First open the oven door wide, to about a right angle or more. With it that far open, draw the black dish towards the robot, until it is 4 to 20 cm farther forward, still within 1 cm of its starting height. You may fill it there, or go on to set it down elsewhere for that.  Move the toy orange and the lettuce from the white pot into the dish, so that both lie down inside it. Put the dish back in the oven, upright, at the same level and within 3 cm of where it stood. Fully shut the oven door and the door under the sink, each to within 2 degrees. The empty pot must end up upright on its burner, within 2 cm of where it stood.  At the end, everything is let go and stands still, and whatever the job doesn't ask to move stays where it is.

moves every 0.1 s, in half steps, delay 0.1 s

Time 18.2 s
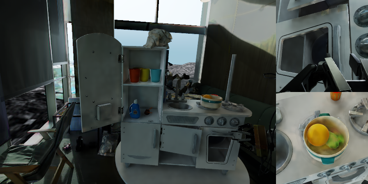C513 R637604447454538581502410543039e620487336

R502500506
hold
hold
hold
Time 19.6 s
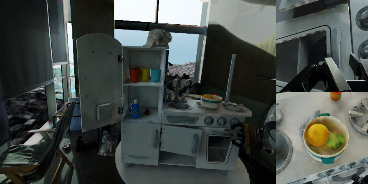C513 R631608456455536582503409542039e617491342

R490516521
R498506511
R501500504
R499496503
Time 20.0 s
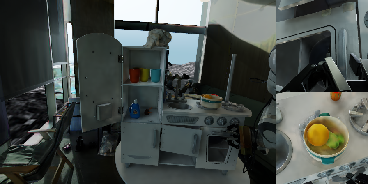C513 R629611459455537581502409542039e615494346

hold
hold
hold
hold
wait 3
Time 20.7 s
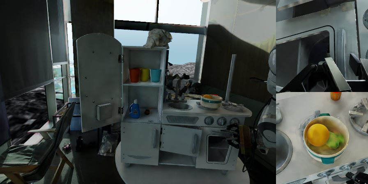C513 R629610459454537581502409542039e614494346

hold
hold
hold
R501502497499498498460
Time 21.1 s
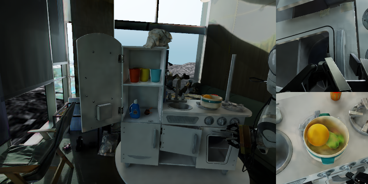C513 R629610460454537581503409542039e614494346

R501502497499498498460
R501502497499498498462
R499502498499498498472
R499502498499498498481
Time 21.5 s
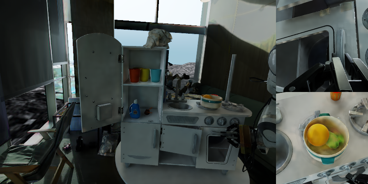C513 R629610459455537581503409542016e614494346

R499502498500498500483
R499502498500498500483
R499502498500498500483
hold
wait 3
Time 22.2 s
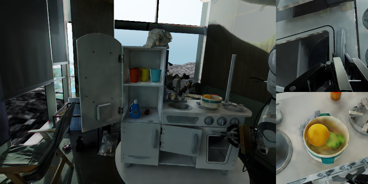C513 R629610459454537581502409542016e614494346

R503502483499494496490
R507502468500488493490
R515502448501482487490
R522502434503478483490
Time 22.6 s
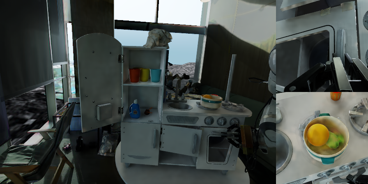C513 R630610458452538579499410543017e615494346

R533502421505476479490
R543502415507476478490
R553502415510476479490
R560502418512476479490
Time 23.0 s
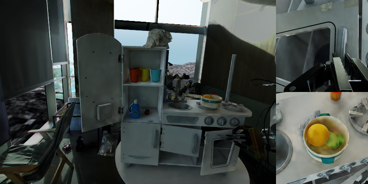C513 R633610449444542572486410542017e618492344

R568504426515476480490
R573504433518476480490
R578504444519474482490
R579504453521474481490
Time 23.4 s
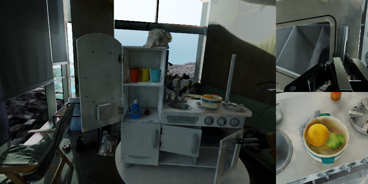C513 R641610439438543566474410534016e623492344

R580504464523472484490
R580504474521470485490
R579504484524470489490
R584504491524470489490
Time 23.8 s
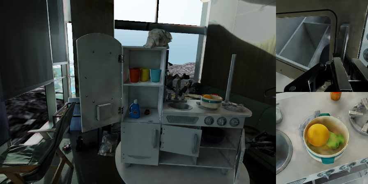C513 R652610433432542561464409523016e628495347

R588504500526470492490
R588506508526468492490
R583506515525470495490
R578506522525474495490
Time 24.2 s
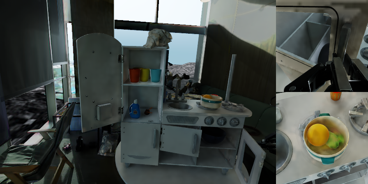C513 R663610431425539554460409510016e635503354

R566506525524478496490
R558506528522482497490
R541506525519488496490
R529506521514492495490
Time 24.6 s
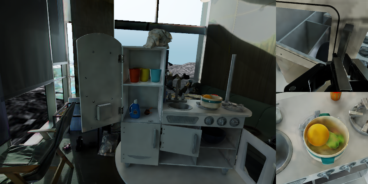C513 R671609432420535548460408500016e643511359

R518506519514496495527
R512506518511498495527
R511506516511498495527
R509504516512500496519
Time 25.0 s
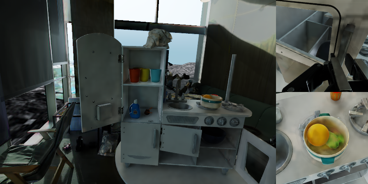C513 R673610433419535546459409497032e645513360

R507500514511500498511
R505494511507502500500
R504492509506504501500
R502492506
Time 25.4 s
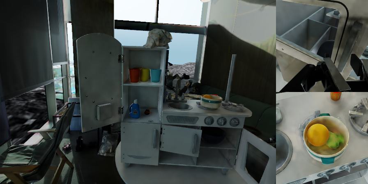C513 R674611434419534547458410493043e646515361

R499494503
R498496501
R497498499
R497498499
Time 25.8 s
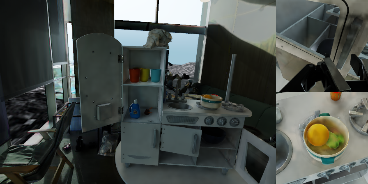C513 R674611435419534548458409493043e646515361

R496498498
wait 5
R498496501
R498496501
R498496501
hold
hold
hold
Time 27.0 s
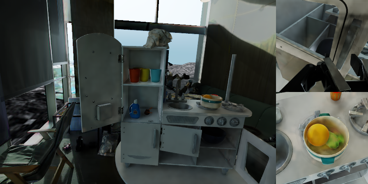C513 R674610435419533548458409493043e646514361

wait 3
R515484490
R531468481
R548438472501502494500
R562412460502504492500
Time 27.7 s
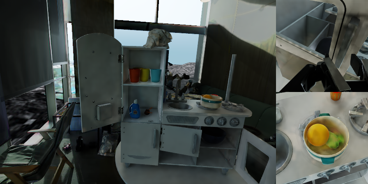C513 R676609435420533549458410492043e646513359

R529404478508512480500
R490408500512520472500
R444424521517524464500
R409436531519526460500
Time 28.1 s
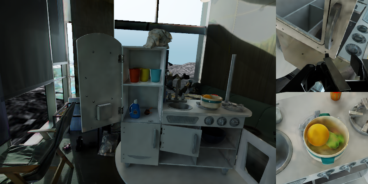C513 R683597434428539557447415492043e643504352

R389448530522522458500
R384456522524520454500
R380474505522510454500
R375486491519502450500
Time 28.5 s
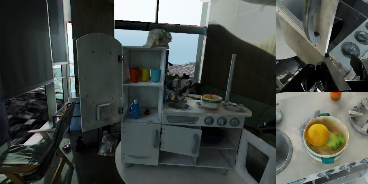C513 R668592442446550568428431493043e630488336

R374502480514490449500
R374512475510484447500
R375520477507478447500
R380524481505478448500
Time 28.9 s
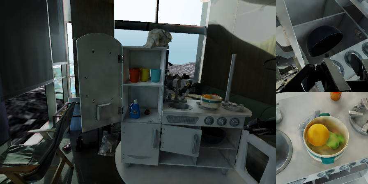C513 R646595439459561568411456486043e628481319

R385532499510476447500
R389540515515476448500
R411548554529476458500
R432556585539476466500
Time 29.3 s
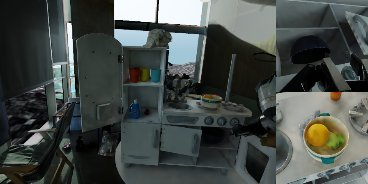C513 R628599438466566567406475476043e625480316

R470562618548478474500
R494562647554480483500
R508560660556480486500
R517562663557482488500
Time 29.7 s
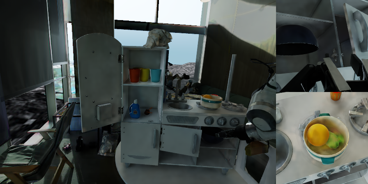C513 R617606448462552576408489462043e617484328

R518556646549484490500
R514550626542486491500
R511536594529490492500
R508520568519494492500e473556563
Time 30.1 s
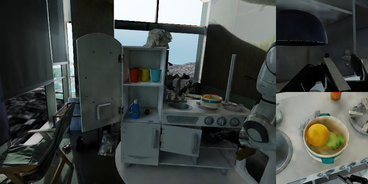C513 R618613463458536584410499455043e610494346

R508506550513496494500e480536538
R507494539511496495500
R508490533511496495500
R509490530511496495500
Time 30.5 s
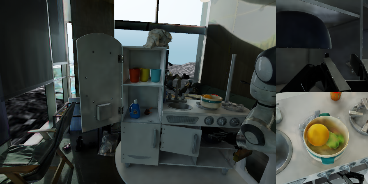C513 R617615467458533584411502454043e608499351

R507496524507498495500
R504504517
R498506508
R498504504
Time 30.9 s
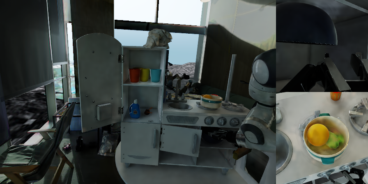C513 R619615470457531585412505454043e608500353

hold
R503498498
R502496496
R502496496
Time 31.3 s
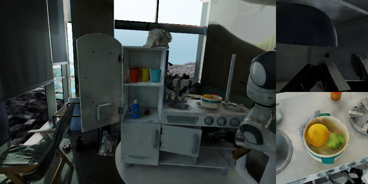C513 R618615471457532585412506453043e607501353

R499496496
R499496496
R499496496
R499496496
R499496496
R499496496
R499496496
R499496496
R499496496
R499496498
hold
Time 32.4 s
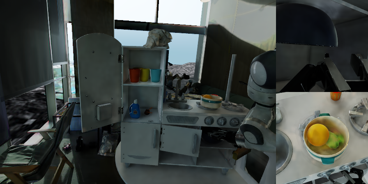C513 R619615470458532585412505454043e607500353

hold
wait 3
R491512518
R483520539
R471530564
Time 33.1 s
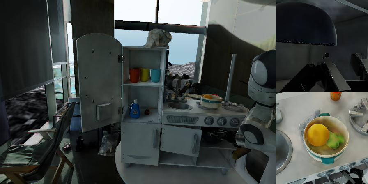C513 R618614470457531585412505454043e607500353

R465542587
R467552590e453578559
R472556587e452580557
R485550563
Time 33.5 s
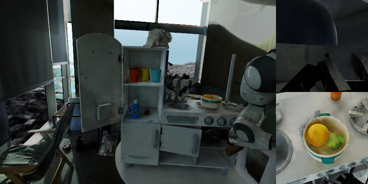C513 R613615479457529585412504454043e604504356

R493540543
R500530529
R506520520
R507516517
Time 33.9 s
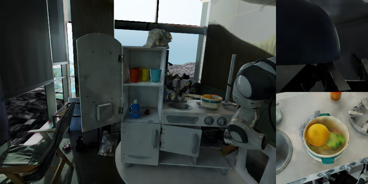C513 R611619483456530585412504453043e601509360

R505514514
R500512510
R496510505
R498506501
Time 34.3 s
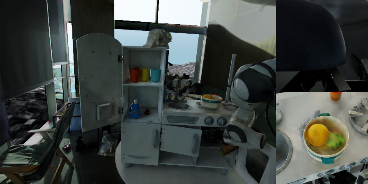C513 R611621485457531585411505454043e600511361

hold
hold
R502498496
R502500496
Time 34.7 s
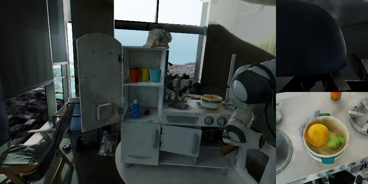C513 R611621486457532585412505454043e600512362

R499500496
R499500496
hold
hold
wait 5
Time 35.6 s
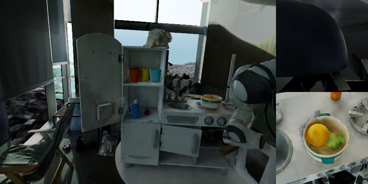C513 R611622485458532585411505454043e600512362

R499496498
R499496498
R499496498
R499496498503498501460
R499496498503498501460
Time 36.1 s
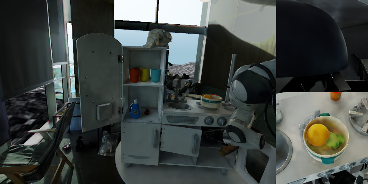C513 R611622485458532585411505454041e600512362

R499496498503498501460
R498496501503498501468
R498494501503498501477
R500496500502500499486
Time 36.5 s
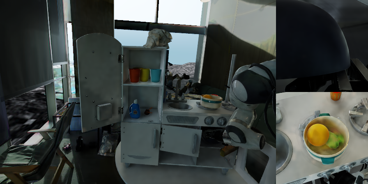C513 R611621485457532585412505454012e600512361

R500500500500500500488
R499502498500500500489
R499504498499498498489
R497504499
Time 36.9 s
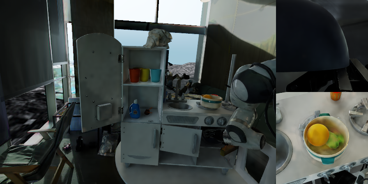C513 R612621485457531585411505454010e600512361

R497504499
R499504498
R499504498
R498504482
R497502463496500498490
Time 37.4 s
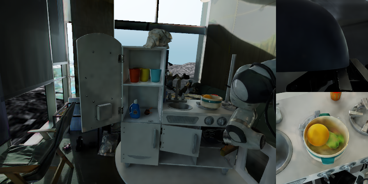C513 R611621485457531585412505453010e600511361

R496502442493500497490
R497500425491502497490
R495502416491502497490
R496500413489502495490e481456455
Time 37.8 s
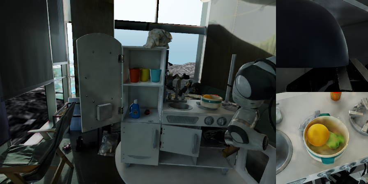C513 R611620480457532584412506453010e601508359

R498500423489502495490e476464458
R501500434489502495490
R501498456493502497490
R505498472496502498491
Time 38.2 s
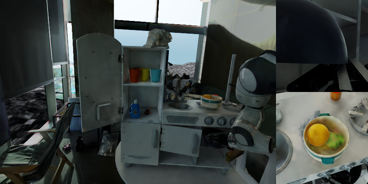C513 R610621470457536583412505452009e599504354

R507496485496502498534
R509498492496502498535
R508496494496502498534
R509494499499502498526
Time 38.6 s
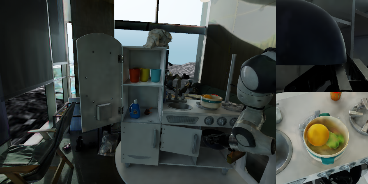C513 R609621467457537583412505452021e599502353

R507492503499502498517
R504492502499502498509
R502496503
R499496503
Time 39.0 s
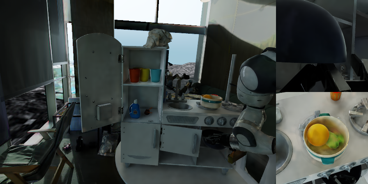C513 R610621467458538583412506453043e598502352

hold
hold
hold
hold
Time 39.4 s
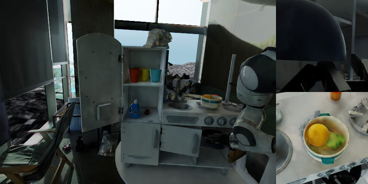C513 R610620467459538583412506453043e599501351

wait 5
R508482490
R513464477
R519440450495500511500
R520420423491498518500
R515416405483498531500
R506418396478498542500
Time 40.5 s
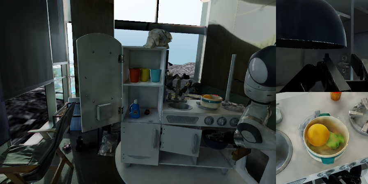C513 R614614463457539581412501453043e603496347

R500420393474498547500
R498422395474496550500
R506398411472494541500
R518376424474490533500
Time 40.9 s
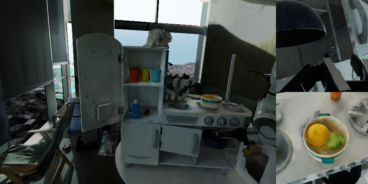C513 R615604449448541575415475454043e614486333

R529352465481488508509
R537338497492486488509
R540336523499484474514
R540340540502482464506
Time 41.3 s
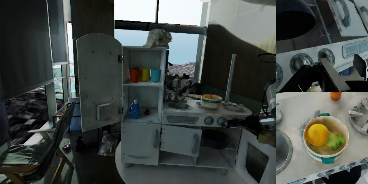C513 R621586444442547567418468452053e628480316

R538350552502482457511
R539360556500482454505
R526380567493482451511
R518398575485484450507
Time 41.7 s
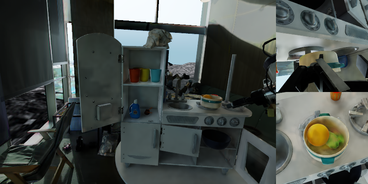C513 R628561450447557562419486444063e634479306

R496430585473486450507
R478462595464490452500
R462502604455494453500
R453530612449498455500
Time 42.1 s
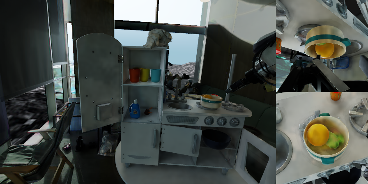C513 R627544460458572554421500439071e629480310

R449550613446500457500
R449558613447502459500
R457556600453502464500
R467552586460502467500
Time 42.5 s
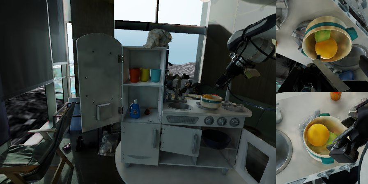C513 R618545473471588537422500438071e617484329

R485544559471502476500
R501536536480502485500
R510528518486502490500
R512522504488500494500
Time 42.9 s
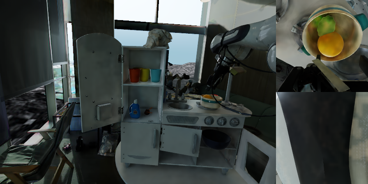C513 R614549482481594528421502439071e610493344

R508520497488500496500
R504522495489500498500
R500522500491500497500
R499520503
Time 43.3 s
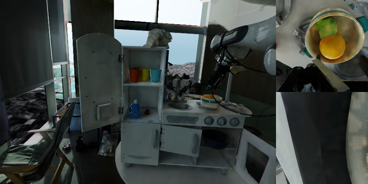C513 R615549481482595525421500439071e610494346

R498512504
R497504502
hold
R501494497
